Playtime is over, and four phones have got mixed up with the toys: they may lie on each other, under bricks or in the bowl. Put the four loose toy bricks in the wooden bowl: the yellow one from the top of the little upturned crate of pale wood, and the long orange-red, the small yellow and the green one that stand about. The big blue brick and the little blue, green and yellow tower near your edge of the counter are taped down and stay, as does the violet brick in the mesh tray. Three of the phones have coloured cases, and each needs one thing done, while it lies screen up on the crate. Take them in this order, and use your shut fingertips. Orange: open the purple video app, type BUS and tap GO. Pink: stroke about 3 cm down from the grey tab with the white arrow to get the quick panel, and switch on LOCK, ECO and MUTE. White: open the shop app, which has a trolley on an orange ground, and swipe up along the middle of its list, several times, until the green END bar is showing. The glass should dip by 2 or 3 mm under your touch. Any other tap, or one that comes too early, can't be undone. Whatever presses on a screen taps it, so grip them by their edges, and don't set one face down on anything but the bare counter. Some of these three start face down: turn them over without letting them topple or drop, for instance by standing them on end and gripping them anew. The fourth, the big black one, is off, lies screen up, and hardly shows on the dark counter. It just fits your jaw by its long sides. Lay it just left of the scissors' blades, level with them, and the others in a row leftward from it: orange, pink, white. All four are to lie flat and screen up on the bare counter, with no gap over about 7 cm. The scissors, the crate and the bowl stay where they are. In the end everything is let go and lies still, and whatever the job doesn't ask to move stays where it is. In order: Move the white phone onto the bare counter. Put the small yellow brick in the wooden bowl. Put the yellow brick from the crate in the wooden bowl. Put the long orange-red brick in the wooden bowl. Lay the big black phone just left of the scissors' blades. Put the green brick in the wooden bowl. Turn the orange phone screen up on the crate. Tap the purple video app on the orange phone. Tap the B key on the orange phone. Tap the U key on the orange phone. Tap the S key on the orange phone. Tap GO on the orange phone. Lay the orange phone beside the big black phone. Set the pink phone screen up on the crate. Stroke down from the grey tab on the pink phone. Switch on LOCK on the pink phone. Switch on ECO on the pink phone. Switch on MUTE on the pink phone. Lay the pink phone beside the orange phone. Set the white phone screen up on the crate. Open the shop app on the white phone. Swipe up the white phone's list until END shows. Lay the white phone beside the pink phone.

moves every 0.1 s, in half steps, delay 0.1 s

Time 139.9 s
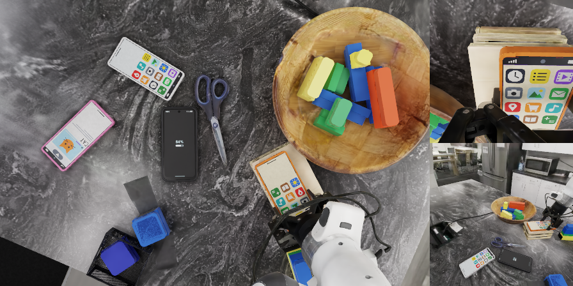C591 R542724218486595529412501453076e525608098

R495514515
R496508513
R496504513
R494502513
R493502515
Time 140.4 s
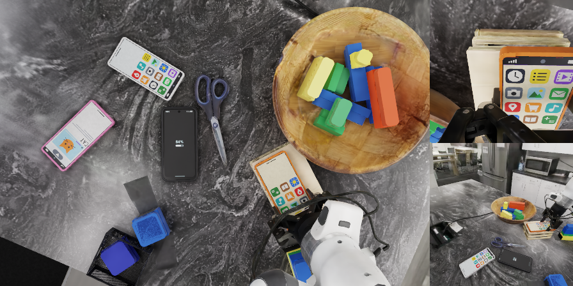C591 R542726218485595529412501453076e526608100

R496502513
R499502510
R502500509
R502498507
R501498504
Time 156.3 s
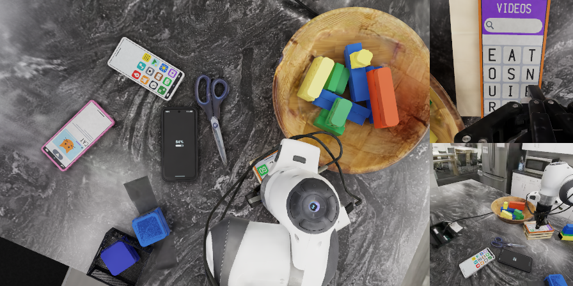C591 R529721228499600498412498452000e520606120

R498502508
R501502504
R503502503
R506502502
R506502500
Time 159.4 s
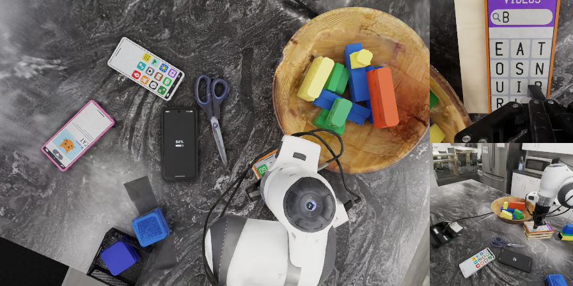C591 R531722231501600501411501454000e520606122

R527492506495498503500
R523498507495496503500
R523500507495496503500
R522502509495496503500
R522502511495496503500
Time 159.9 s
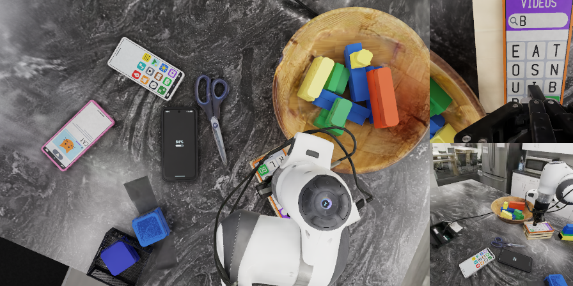C591 R535721233501600502411501455000e520606123

R522502511495496503500
R522502511495494503500
R516500509495494503500
R511500505495496503500
R505498504495496503500
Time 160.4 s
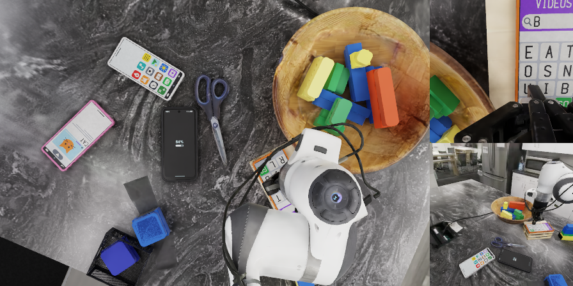C591 R539722234501600501411501455000e521606125

R504498501495496503500
R504498501495496503500
R502498499495496503500
R502498501495496503500
hold
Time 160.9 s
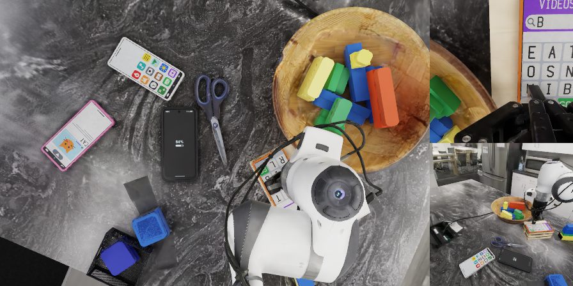C591 R539722234501600500411500454000e521606126

hold
R493500502
R492500500
R494500500
R494500498
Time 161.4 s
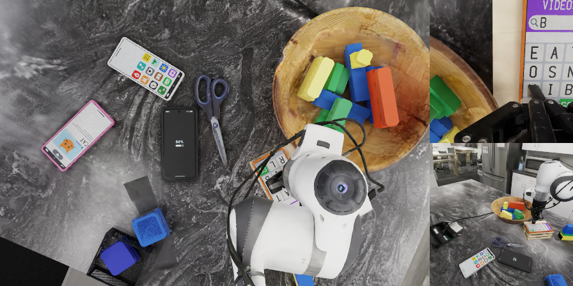C591 R540722235500600498412500453000e521606127

hold
hold
hold
hold
hold
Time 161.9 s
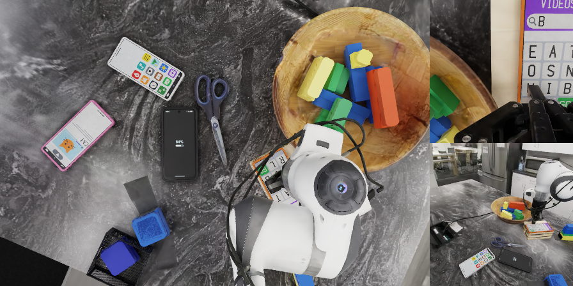C591 R539722235500600499412499453000e521606127

hold
R501506498
R501514498
R501522498
R500528500
R501534502
R500536506
R502534507
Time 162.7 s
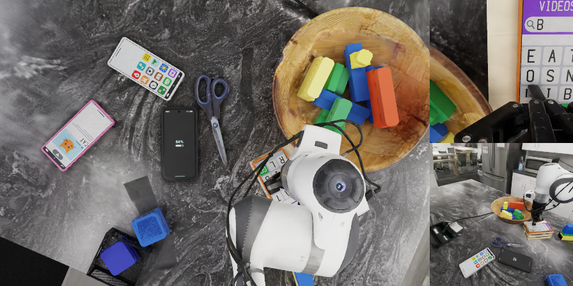C591 R539725234499600497411498454000e522606128

R502530507
R502528507
R501528504
R501510504
R501494504
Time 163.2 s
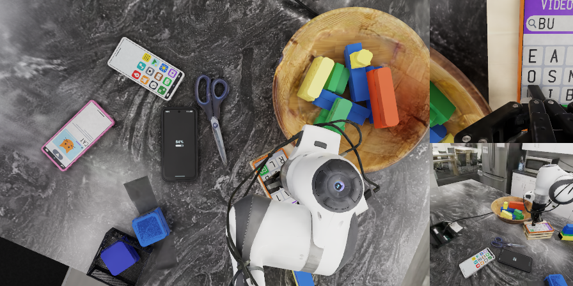C591 R539725234499600497411498454000e522607129

R501482504
R501472504
R497472489
R492474477
R490478470
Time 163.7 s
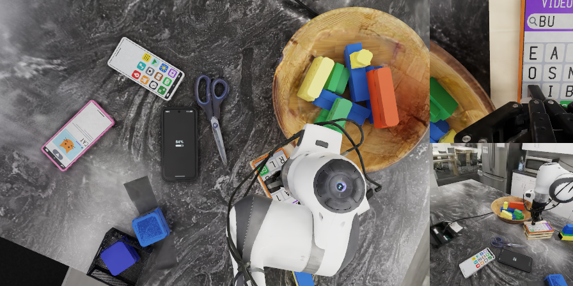C591 R539723234499600498411498454000e522606128

R492484470
R492490470
R492496470
R493498469
R493498469
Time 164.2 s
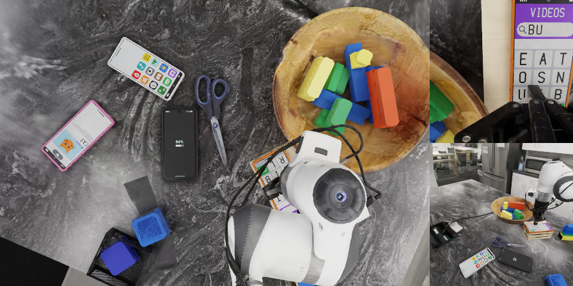C591 R538722231499600498412498453000e521606124

R492498470
R493496475
R496496480
R496496486
R499496489
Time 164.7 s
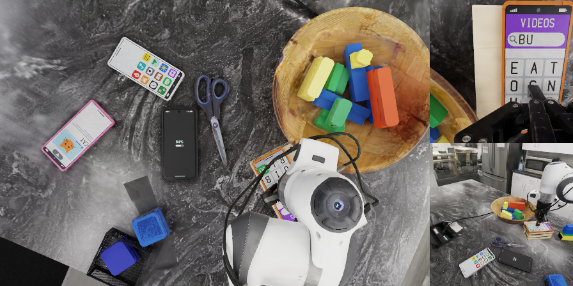C591 R537722228498600497412497453000e521606121

R498496491
R498496493
R500496494
R501498496
hold
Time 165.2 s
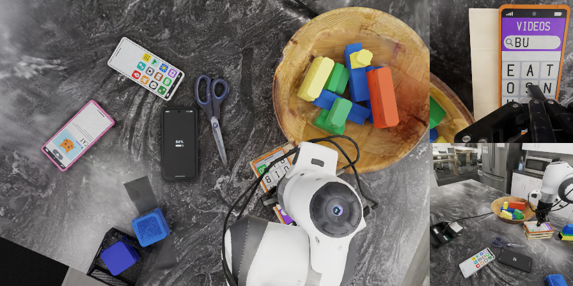C591 R536722227498600498412497453000e521606120

R504500501
R505502504
R507502504
R506502502
R506502502
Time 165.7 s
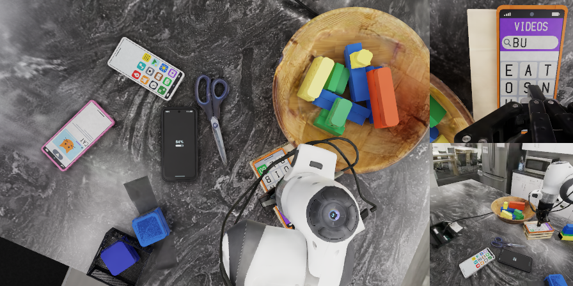C591 R536721227499600499412499453000e521606119

R504502501
R504502501
hold
hold
hold
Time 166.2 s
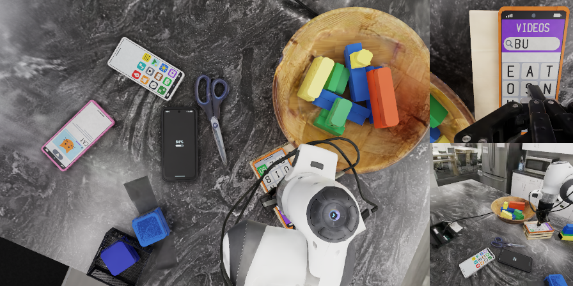C591 R537721226500600499411499453000e521606119

hold
R499508502
R499516502
R499524502
R501528502
R501532502
R501532502
R499528502
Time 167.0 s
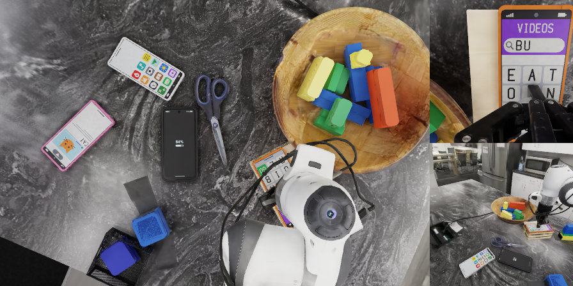C591 R537725226500600499411499453000e521606120

R499528502
R500526500
R500526500
R500508500
R500492500
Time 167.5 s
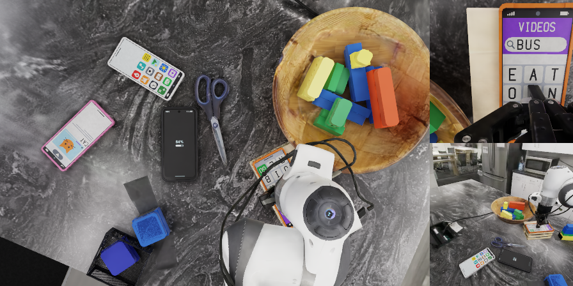C591 R537726227500600500411500453000e521606121

R500480500
R499470498
R481470507
R468470515
R461474519
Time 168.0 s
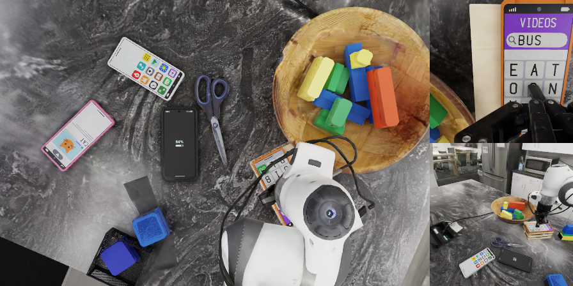C591 R536724228500600501412500453000e521606121

R466482515
R469490513
R471494514
R471498514495502503500
R470498516494502505500
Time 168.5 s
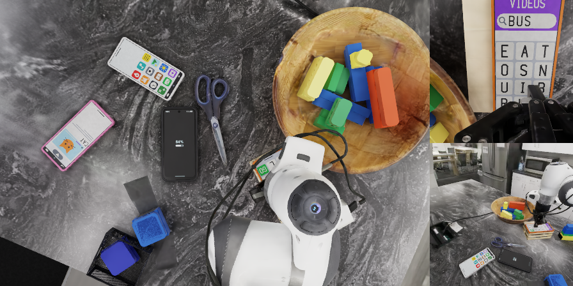C591 R532721231501600501412502453000e520606121

R473500515494500505500
R472500517494500505500
R472500517494502505500
R473498515494502505500
R478498512494502505500
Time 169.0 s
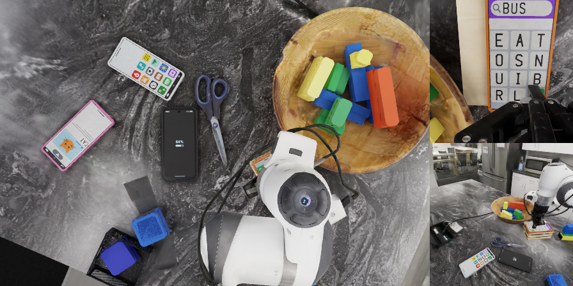C591 R529722233501600501412502453000e520606123

R481498507496502505500
R484496504496502505500
R486496504496502505500
R486496504496500505500
R487496502496500505500
R491498502
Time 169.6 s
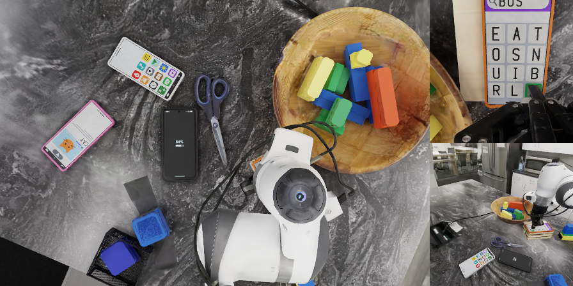C591 R527722234501600501412501453000e519606124

R496500501
hold
hold
hold
hold
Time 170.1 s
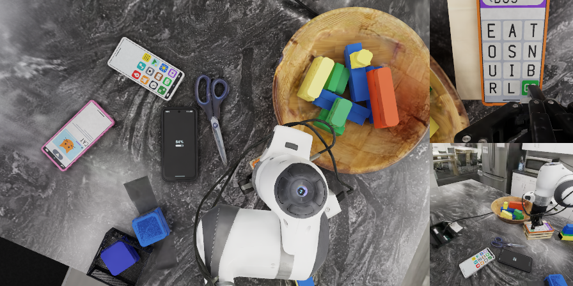C591 R526722234499600499411499454000e520606125

hold
R500506500
R500512500
R500520500
R500526500
R502532501
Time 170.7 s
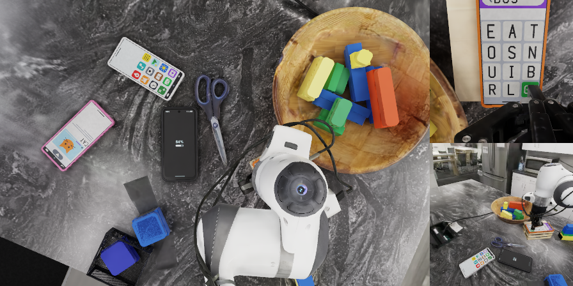C591 R526723234499600498412498453000e520606126

R501534502
R501532504
R501530502
R499528502
R500528500
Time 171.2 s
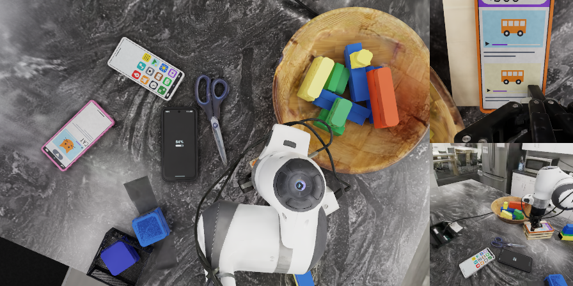C591 R526725234499600498412498453000e520606128

R500510500
R500492500
R500480500
R501470498
R516470482502500499540
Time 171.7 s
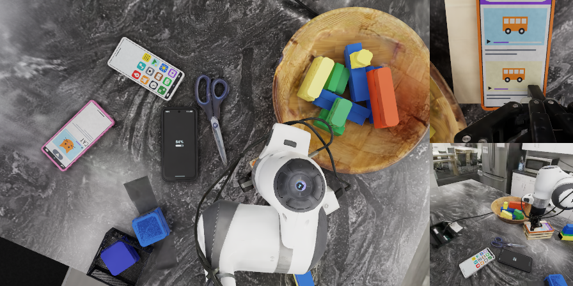C591 R526725235499600498412498453000e520606128

R531470466502500499540
R529478467502500499540
R535486460502500499540
R536492457501500498540
R537496455501500498540
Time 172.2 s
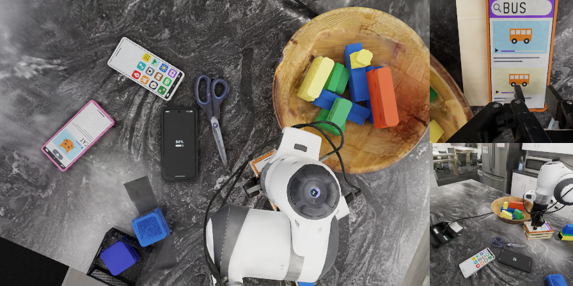C591 R530721233498600498411498454036e520606125

R531496461503498497540
R528496464503498497537
R524496468503498497528
R524498468503500497518
R526498470504500495508
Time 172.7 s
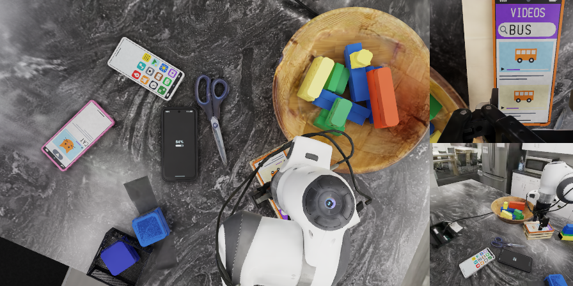C591 R534722229498600498411497454084e521606122

R526498470
R526498470504498495500
R525498474504498495500
R522498477504498495500
R517498480504498495500
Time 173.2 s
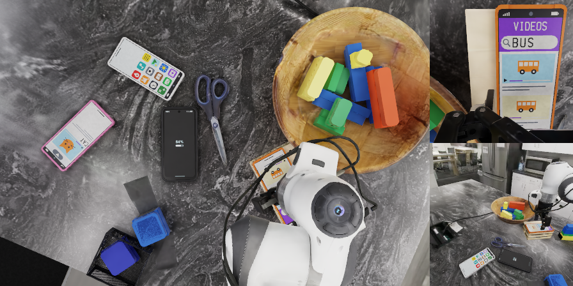C591 R536722226497600498411496454088e521606120

R513498483504498495500
R513498485504498495500
R513496485504498495500
R512496487504498493500
R509496492504500495500
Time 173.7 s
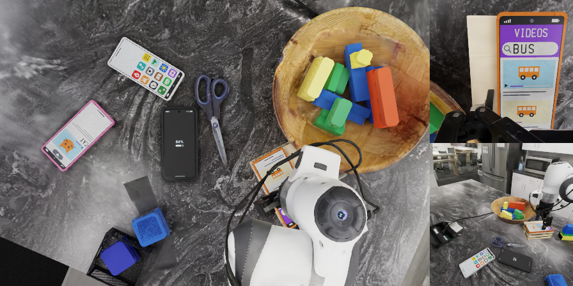C591 R537722225497600498411497454088e521606118

R503498497
hold
R501502504
R501504504
R501504504
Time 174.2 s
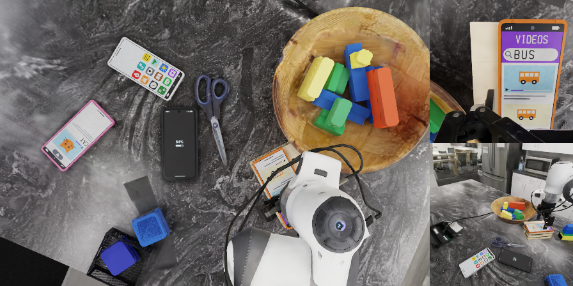C591 R538721224499600499412499453088e521606116

R501504504
R501502504
R501502504
R501502504
R501502504
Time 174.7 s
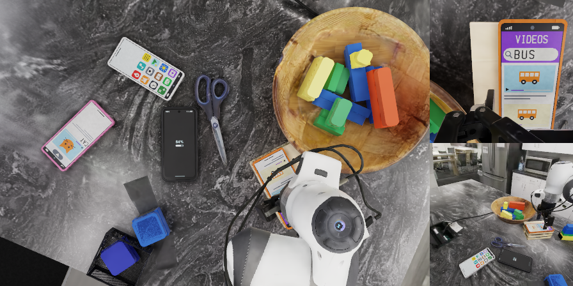C591 R538721224499600500411499454088e520606116

R501502504
R501502504
R501502504
R501500504
R499498504
hold
